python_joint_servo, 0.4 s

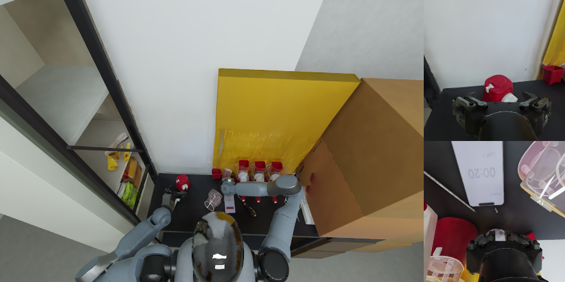R joints -150 -62 85 97 -43 -7 -51, 565 -101 29, 56 -1 -83, 4 100 1, 21. L joints 71 -31 -9 -125 -61 18 -33, 487 232 116, 86 -15 -49, -16 -99 0, 103. Camera -62 30 1275, 64 -2 -77, 1 -100 3
right.servo_j([-2.617, -1.076, 1.490, 1.695, -0.748, -0.114, -0.889])
right.gripper.move(0.021)
left.servo_j([1.244, -0.548, -0.159, -2.177, -1.064, 0.319, -0.570])
left.gripper.move(0.103)

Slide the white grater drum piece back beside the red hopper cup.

right.servo_j([-2.599, -1.057, 1.468, 1.705, -0.786, -0.057, -0.832])
right.gripper.move(0.010)
